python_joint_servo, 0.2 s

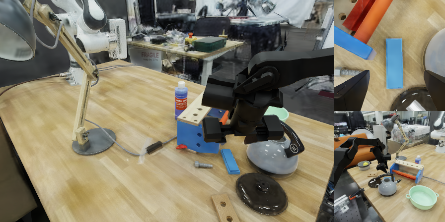R joints 20 141 127 -70 23 71, 491 110 95, 22 -34 -92, -79 -61 4, 61. Camera 379 546 437, 54 -68 -50, -79 -62 -2
arm.servo_j([0.352, 2.469, 2.212, -1.224, 0.401, 1.241])
arm.gripper.move(0.061)

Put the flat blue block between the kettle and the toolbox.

arm.servo_j([0.361, 2.455, 2.328, -1.335, 0.403, 1.250])
arm.gripper.move(0.086)
